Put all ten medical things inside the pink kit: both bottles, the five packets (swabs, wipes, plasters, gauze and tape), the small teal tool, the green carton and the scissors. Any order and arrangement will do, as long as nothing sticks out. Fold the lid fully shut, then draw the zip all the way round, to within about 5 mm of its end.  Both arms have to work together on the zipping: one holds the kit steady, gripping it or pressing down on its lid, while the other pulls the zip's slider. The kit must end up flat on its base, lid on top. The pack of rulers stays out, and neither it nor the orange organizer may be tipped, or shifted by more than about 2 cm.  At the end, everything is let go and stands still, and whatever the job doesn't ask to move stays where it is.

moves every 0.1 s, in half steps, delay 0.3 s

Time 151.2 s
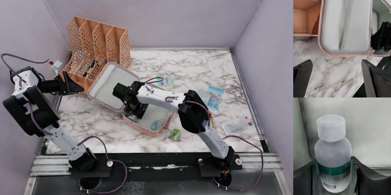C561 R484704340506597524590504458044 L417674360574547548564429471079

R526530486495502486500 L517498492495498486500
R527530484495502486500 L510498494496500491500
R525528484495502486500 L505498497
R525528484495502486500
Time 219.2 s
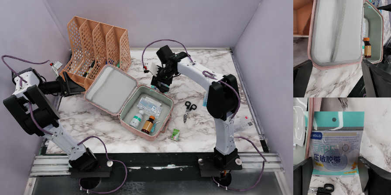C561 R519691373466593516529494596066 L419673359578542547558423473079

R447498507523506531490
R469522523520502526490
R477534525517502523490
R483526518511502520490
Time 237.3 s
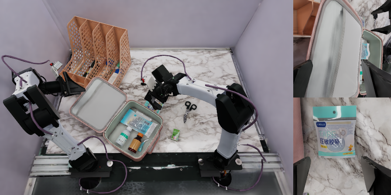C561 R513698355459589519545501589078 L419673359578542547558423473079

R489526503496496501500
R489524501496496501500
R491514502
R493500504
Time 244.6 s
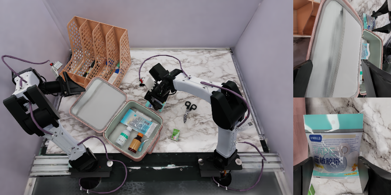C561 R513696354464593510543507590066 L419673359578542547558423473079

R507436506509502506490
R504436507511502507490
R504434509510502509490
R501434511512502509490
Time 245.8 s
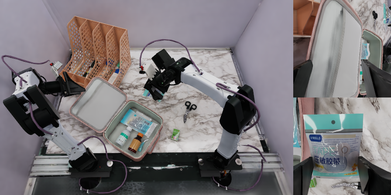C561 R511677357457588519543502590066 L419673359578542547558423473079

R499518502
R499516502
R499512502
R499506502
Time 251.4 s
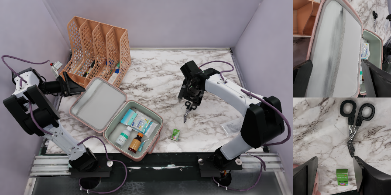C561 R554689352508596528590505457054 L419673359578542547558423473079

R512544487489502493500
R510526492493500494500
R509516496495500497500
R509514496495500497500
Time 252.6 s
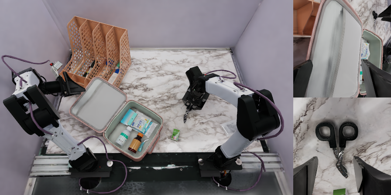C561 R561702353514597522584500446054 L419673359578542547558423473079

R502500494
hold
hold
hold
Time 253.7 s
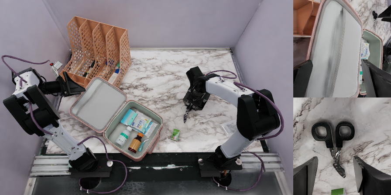C561 R562703352515597520584498446054 L419673359578542547558423473079

R486528515508500502500
R487520509506500502500
R490520508
R490514514508502502500
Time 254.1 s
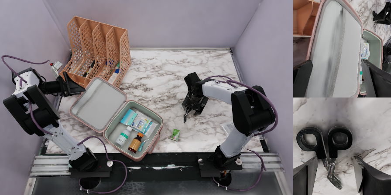C561 R562712350516597516585495447054 L419673359578542547558423473079

R492508521509504504500
R493508519509504504500
R491508518509502504500
R489508518510502503500
R489508518510502503500
R489508518510502503500
R491508518509502504500
R491508518509502504500
R489508518509502504500
R489508518510502503500
R489508518510502503500
R489508518509502504500
R491508518509502504500
R491508518510502503500
R489508518510502503460
R489508518509502504460
R492508514508502502460
R494506509504502501476
R494506509504502501476
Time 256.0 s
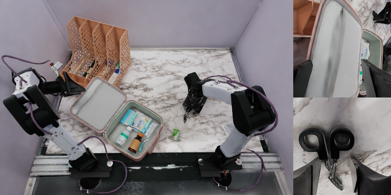C561 R562712351515597518585497447034 L419673359578542547558423473079

R496506509504502501476
R496506509
R496506509
R496506509
R496506509
R496506509
R496506509
R497506510
R496506509
R496506509
R496506509
R496506509
R496506509
R496506509
R507474483493502496490
R516444455481502493490
R516396455479502492490
R512348462483500493490
R491320496500492500490
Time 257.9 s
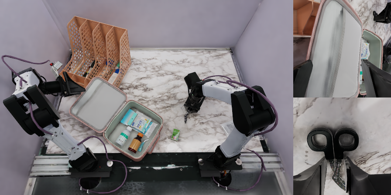C561 R562712351515597518585496447025 L419673359578542547558423473079

R477318510511484505490
R435362497511456507490
R398402486509430506490
R362440466505404505490
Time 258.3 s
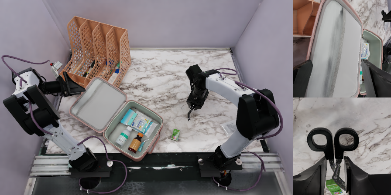C561 R562695350517598514585493447025 L419673359578542547558423473079

R343458459503392505490
R338472455499386504490
R335480452495386503490
R337480453495384505490
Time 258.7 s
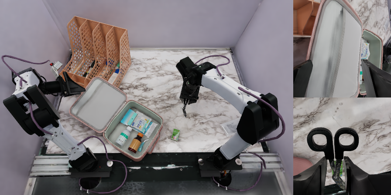C561 R547683349509597524597496477025 L419673359578542547558423473079

R337474451494384507490
R342472448492384506490
R345472445493384504490
R337476451496392507490
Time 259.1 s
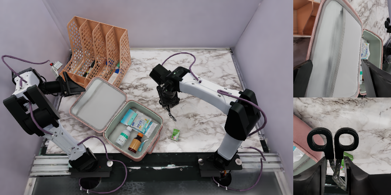C561 R522684341498597523595495532025 L419673359578542547558423473079

R329480457501402513490
R362506476503436519490
R398532494506466524490
R455560496502486517490
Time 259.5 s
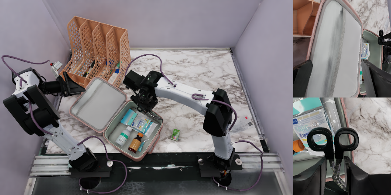C561 R496684336485597517566496575025 L419673359578542547558423473079

R479576501499496512490
R493562496496496507490
R495540495497496505490
R493512496497496505490
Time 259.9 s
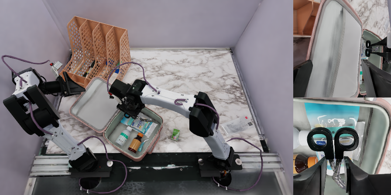C561 R484693332479597515550497586025 L419673359578542547558423473079

R495498497497496505490
R495492497495496505514
R495492497495496505511
R495492497495496505510
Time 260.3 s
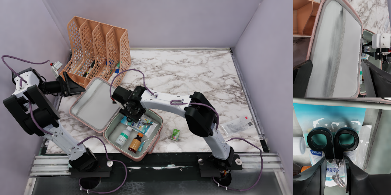C561 R485701331481597514550497587025 L419673359578542547558423473079

R495492497495496505500
R495492497495498505500
R495492497495498505500
R495492497497498505500
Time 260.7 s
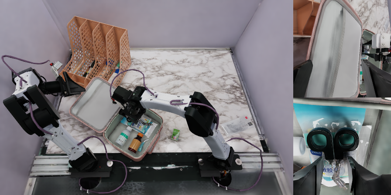C561 R485702331481597514550497587035 L419673359578542547558423473079

R495492497
R495492497
R496492499
R496492499
R496492499
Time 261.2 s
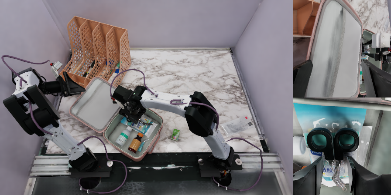C561 R485702331480597513549499587035 L419673359578542547558423473079

R496492499
R498492499
R498492499
R498492499
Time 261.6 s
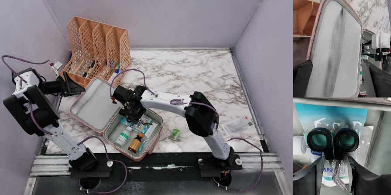C561 R485701331480597512549500587035 L419673359578542547558423473079

R498494499
R498494499
R498494501
R498494499
R500496500
R500496500
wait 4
R519448492496508491500
R535398484494516484500
R540376488497550495500
R542380497506580510500
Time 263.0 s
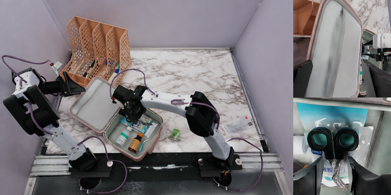C561 R485701331479597512549500587035 L419673359578542547558423473079

R594432481504614509507
R630478468502638507507
R662516458496648499510
R669528462497650495506
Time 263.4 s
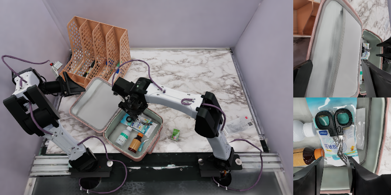C561 R487684330478596516565502576036 L419673359578542547558423473079

R660526468501644498509
R658526467502638499505
R628538476504612501506
R605554486504588501500
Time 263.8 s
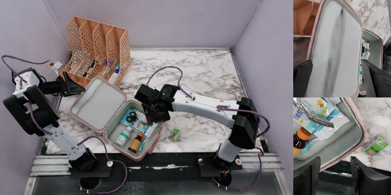C561 R512683320492597523597503523047 L419673359578542547558423473079

R565578498503552497500
R533596507504524493500
R521588506501510488500
R527574501498504483500
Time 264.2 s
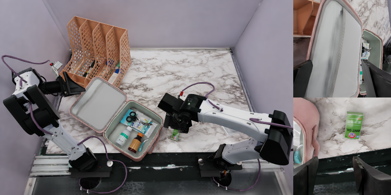C561 R532687314500597525596507473053 L419673359578542547558423473079

R522550502498504483500
R519534505498504485500
R516522508500504485500
R517520507500504485500
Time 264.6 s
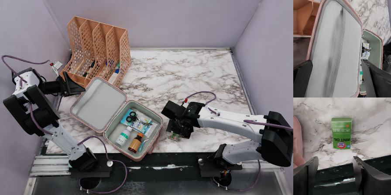C561 R535697313503597524595505468053 L419673359578542547558423473079

R519520505498504485500
R519520505498504485500
R517516505499504487500
R514508504501502490500
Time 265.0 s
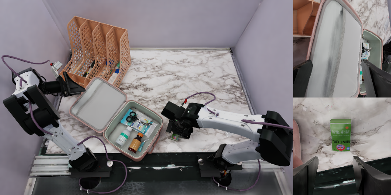C561 R536699313504597524595504468053 L419673359578542547558423473079

R510502503
R506500500
hold
hold
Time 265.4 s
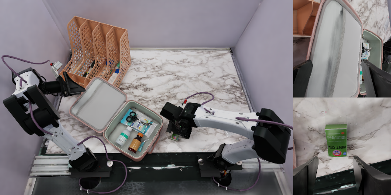C561 R537701313509597524594500467053 L419673359578542547558423473079

hold
R496518501499500502500
R491538504501500504500
R493550504
R497554505501502504500
R497542505501502504500
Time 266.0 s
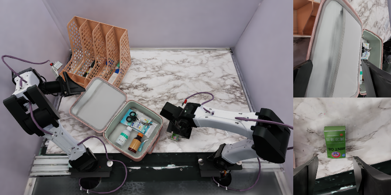C561 R538702314510597524594498467053 L419673359578542547558423473079

R497534505501502504500
R498524501499500502500
R501518498
R492506500
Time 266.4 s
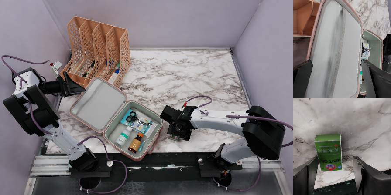C561 R539709313512597523594496466053 L419673359578542547558423473079

R485496500502498507500
R485494502502498507500
R485496502502498507500
R485496502502498507500
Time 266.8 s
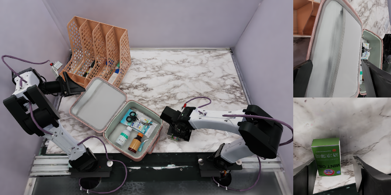C561 R540711313513597522594495466053 L419673359578542547558423473079

R485496502502498507500
R485496502502498507500
R485494502502498507500
R487496503502498507500
R489496501
R491496502
R494496498
R497496497
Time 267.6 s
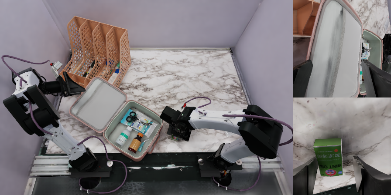C561 R539711313512597523594497465053 L419673359578542547558423473079

R499498498
R499500496
R499502496
R501502496
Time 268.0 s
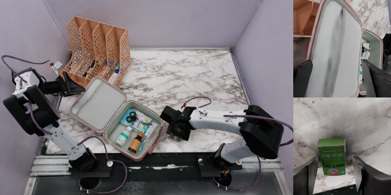C561 R538711314510596524594499465053 L419673359578542547558423473079

hold
hold
hold
R502502499499500498460
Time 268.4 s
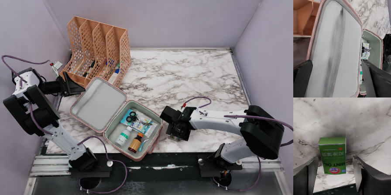C561 R538711314510597524594499466053 L419673359578542547558423473079

R502502499499500498460
R502502499499500498460
R502502499501500498474
R502500501501500498473
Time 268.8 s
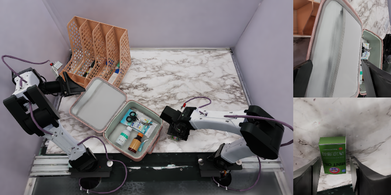C561 R538711314509597524594499466036 L419673359578542547558423473079

R502500501501500498474
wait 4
R525468484493500488490
R552436468485500477490
R547388471487496480490
R532352482491494487490
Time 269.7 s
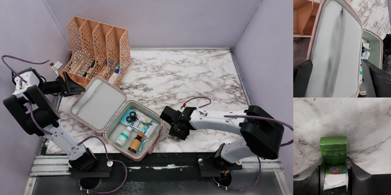C561 R538711313510597524594499466028 L419673359578542547558423473079

R491350502498476499490
R465364516501456504490
R424410528501420504490
R392446540501394502490
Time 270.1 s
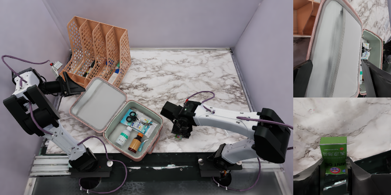C561 R540696312514597521594494467027 L419673359578542547558423473079

R369482542498374499490
R358498543497366497490
R356496543494364500490
R356490543493362502490
